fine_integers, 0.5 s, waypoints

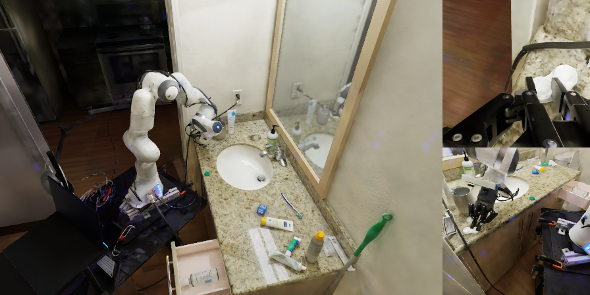R -86 490 25, -73 23 -64, 30 95 0, 24. Camera 1041 -589 1211, -49 58 -64, 76 64 0
-8584,48996,2515,-3435,-22490,-1609,2426

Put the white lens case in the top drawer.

-6620,46599,4472,-3324,-22497,-1572,7
